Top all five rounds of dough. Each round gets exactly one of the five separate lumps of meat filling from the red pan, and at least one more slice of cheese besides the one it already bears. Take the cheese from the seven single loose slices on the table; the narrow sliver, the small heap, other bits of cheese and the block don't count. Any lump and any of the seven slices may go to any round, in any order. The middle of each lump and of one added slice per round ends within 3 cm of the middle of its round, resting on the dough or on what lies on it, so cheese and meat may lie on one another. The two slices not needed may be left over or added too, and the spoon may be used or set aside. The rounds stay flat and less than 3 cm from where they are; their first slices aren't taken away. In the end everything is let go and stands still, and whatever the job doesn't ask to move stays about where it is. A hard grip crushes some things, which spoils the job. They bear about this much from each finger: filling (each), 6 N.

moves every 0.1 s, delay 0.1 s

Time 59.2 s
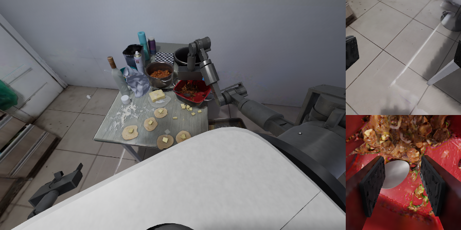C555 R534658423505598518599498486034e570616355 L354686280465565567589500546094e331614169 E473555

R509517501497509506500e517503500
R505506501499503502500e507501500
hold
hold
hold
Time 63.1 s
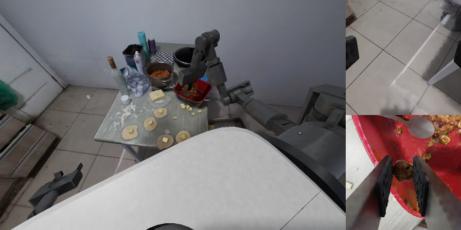C555 R523644391494599515574495567018e577619354 L354686280465565567589500546094e331614169 E473555

R482538404498443492500e507528477
R493538400496444492500e508527476
R503534403495447493500e507524477
R511528413494454494500e507520479
R514520434495465496500e506514484
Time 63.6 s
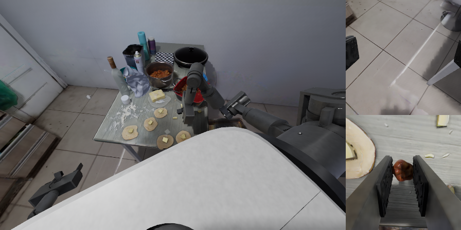C555 R521663340498600502480497598018e580631344 L354686280465565567589500546094e331614169 E473555

R510511461497479498500e504508490
R504504485499493499500e501503497
R500501498
hold
hold
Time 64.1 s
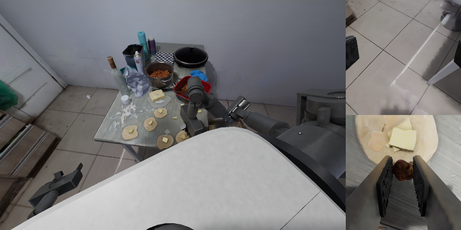C555 R524666329500600499462501593018e581635339 L354686280465565567589500546094e331614169 E473555

hold
R496501498
R493503497499499500500
R492505496
R491506496
R492506497e498496505
R493507497e499495506
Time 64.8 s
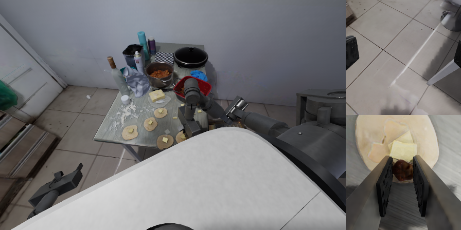C555 R520668327500600498461501592018e580635339 L354686280465565567589500546094e331614169 E473555

R494508498
R497509499
R499507499
R500504500
R500502500500500500515
